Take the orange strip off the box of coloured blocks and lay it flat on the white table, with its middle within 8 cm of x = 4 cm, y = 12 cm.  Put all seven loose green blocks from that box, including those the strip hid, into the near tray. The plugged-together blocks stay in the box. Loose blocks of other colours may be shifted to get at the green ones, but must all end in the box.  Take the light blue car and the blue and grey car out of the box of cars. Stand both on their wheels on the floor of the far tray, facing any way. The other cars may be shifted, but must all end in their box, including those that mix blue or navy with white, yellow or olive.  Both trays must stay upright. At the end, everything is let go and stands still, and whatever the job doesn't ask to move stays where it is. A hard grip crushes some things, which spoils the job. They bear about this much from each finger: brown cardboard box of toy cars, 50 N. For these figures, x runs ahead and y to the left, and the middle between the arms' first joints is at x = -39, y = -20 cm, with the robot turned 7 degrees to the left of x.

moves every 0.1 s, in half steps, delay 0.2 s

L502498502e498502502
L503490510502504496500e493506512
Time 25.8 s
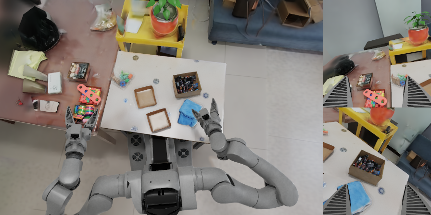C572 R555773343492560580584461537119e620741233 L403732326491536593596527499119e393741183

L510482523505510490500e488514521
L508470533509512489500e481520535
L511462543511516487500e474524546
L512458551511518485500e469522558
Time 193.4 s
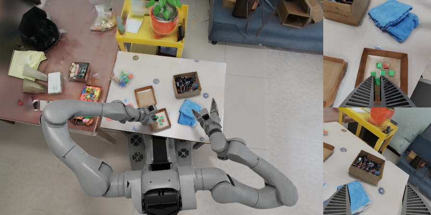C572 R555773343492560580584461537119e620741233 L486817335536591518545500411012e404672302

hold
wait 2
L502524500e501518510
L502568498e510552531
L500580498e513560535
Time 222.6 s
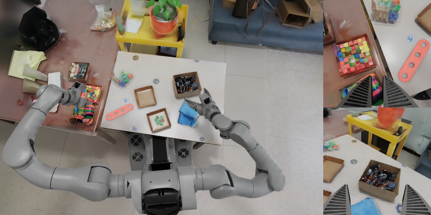C572 R543781364467562572587490548119e613755249 L384798355512597521588500453022e374675265

R455508569493484517500e474520576
R453508565491482515500e474514580
R451510558489482513500e473506584
R453508557489482511500e473498586
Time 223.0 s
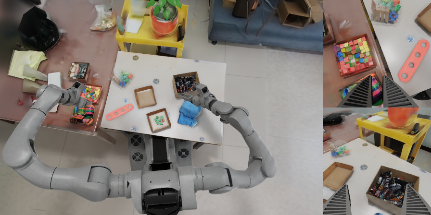C572 R532787375451563561580505560119e608759263 L384798355512597521588500453022e374675265

R458508551487480507500e473488588
R464508545486480505500e473480588
R473502542486482503500e475472586
R481500537486484499500e476464582
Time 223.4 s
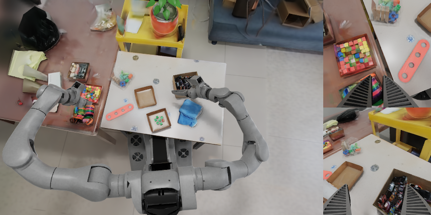C572 R522794382439566544569518570119e603758279 L384798355512597521588500453022e374675265

R493498534484486495500e478458579
R508492531484488495500e478450575
R520484530487490493500e483446567
R530482526485492491500e483442561
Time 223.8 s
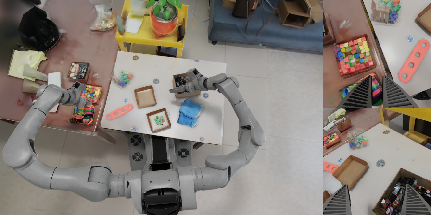C572 R520798386437573526561527574119e598751294 L384798355512597521588500453022e374675265

R540474527485496489500e484440557
R548466528489500489500e488438547
R552462524489502489500e491440539
R558460525489504489500e491442535
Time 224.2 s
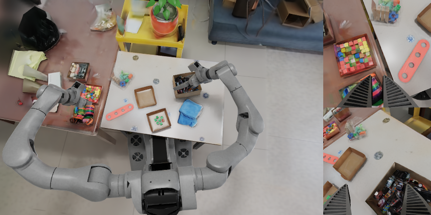C572 R528798388442580514560531573119e595740305 L384798355512597521588500453022e374675265

R556454524491506491500e494444530
R555454520493508491500e496448522
R551456518495508492500e499454516
R543460515496506494500e499462512
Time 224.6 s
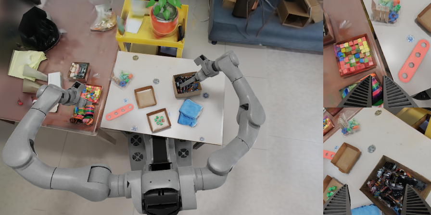C572 R540792390448585508565533568119e594730311 L384798355512597521588500453022e374675265

R535466513498506496500e499470510
R525474508498506496500e500478506
R518484505e500486504
R508492505e500492502
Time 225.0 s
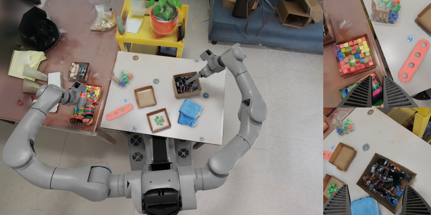C572 R547786392452587508569533565119e594724313 L384798355512597521588500453022e374675265

hold
hold
hold
hold
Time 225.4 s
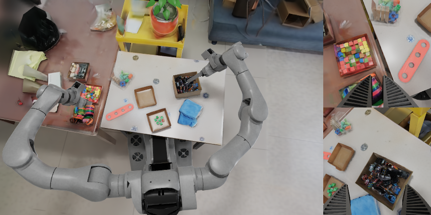C572 R548785393452588508570532564119e593722313 L384798355512597521588500453022e374675265

R498502502500496500500e498498502
R492508503502490496500e496494504
R485514507507480490500e491490507
R477520510511468487500e487486511
R475522514513460483500e483480515
R477524516514456479500e481472517
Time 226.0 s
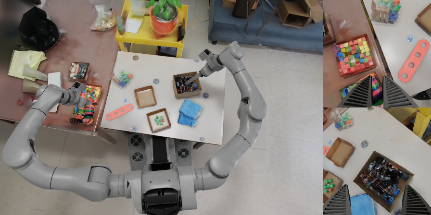C572 R546790393457590505562526574119e592721315 L384798355512597521588500453022e374675265

R483522517516452477500e481466517
R487516517516448477500e483462515
R497514514512448477500e483458515
R509510513510450477500e483454513
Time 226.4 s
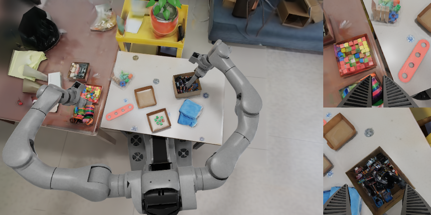C572 R544797395472596500536510593119e589715317 L384798355512597521588500453022e374675265

R519504514510452479500e487454509
R527498512508456481500e492454505
R533494509506462480500e494458504
R531490508505470484500e496462502
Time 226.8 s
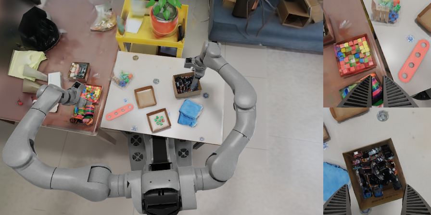C572 R549802395489599498504502600119e586708319 L384798355512597521588500453022e374675265

R530492506503478488500e498470500
R516490503501486492500e498482500
R506492504500494496500e498492500
R506498500
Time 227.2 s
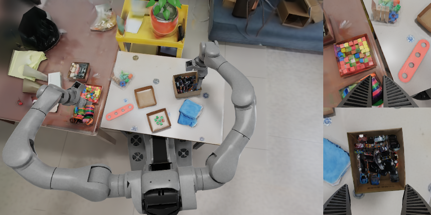C572 R554801396497600499488501599119e585702319 L384798355512597521588500453022e374675265

R506500498
R506500498
R506500498
R506500498
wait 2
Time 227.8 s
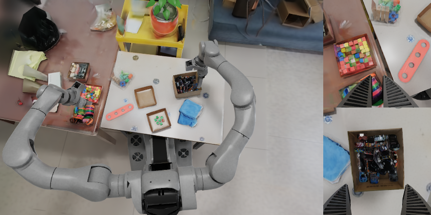C572 R554800396498600499488501599119e585701320 L384798355512597521588500453022e374675265

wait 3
R500506496500502500460
R500512494500502500460
R502514494502502500460
R503516492500502500470
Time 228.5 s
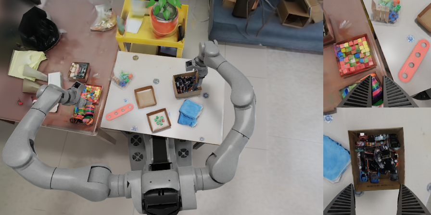C572 R555801396499600499488501599075e585701319 L384798355512597521588500453022e374675265

R503514492500502502481e500486498
R501516492e500484498
R492512503
R494524502
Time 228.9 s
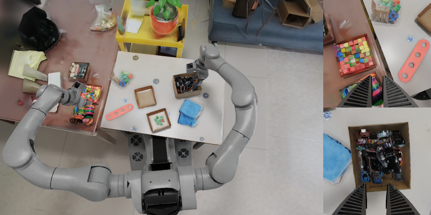C572 R556805394498600499489501599044e586701319 L384798355512597521588500453022e374675265

R496530496
R496532494
R496534496e490506505
R496532494e490502505
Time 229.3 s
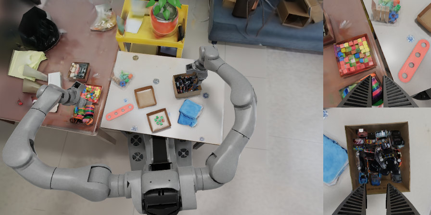C572 R556808395498600500488500599044e586701319 L384798355512597521588500453022e374675265

R494522500
R496520502
R496524498
R496524496
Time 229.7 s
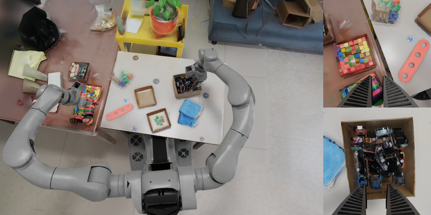C572 R556813395498600500488500599044e585702320 L384798355512597521588500453022e374675265

R494522496
R494520496
R494520496
R494518496
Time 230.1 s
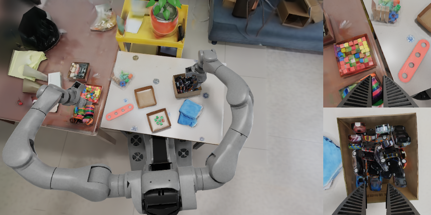C572 R556816395498600500488500599044e584704320 L384798355512597521588500453022e374675265

R494516496
R494516498e492500505
R494514498e490498505
R494506502
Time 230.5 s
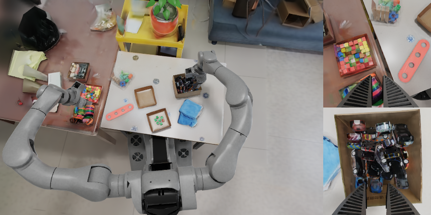C572 R556820394498600499489501599045e584705320 L384798355512597521588500453022e374675265

R494504502
R496506500
R498508500
R496512498
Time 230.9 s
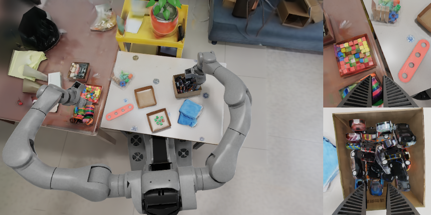C572 R556820395498600500488500599045e583705321 L384798355512597521588500453022e374675265

R496514496
R496512496
R496512496
R496512496
